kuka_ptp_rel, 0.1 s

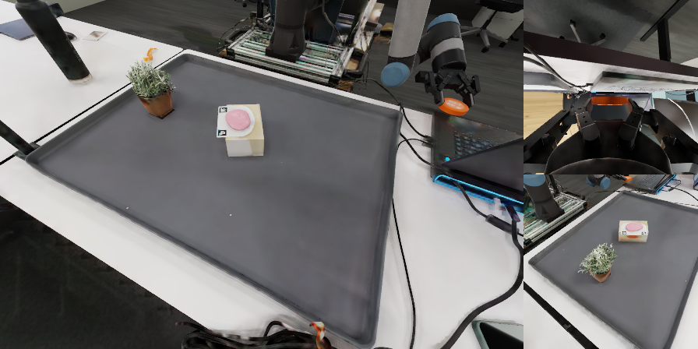R joints -105 -39 112 -220 -142 208, 217 588 67, 89 30 -34, -31 95 0, 68. Camera 921 311 408, -55 -24 -80, -43 90 3

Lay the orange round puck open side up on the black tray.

PTP_REL {A1 -0.62, A2 -0.07, A3 0.02, A4 -0.07, A5 -0.21, A6 -2.79}
GRIP(50.0)
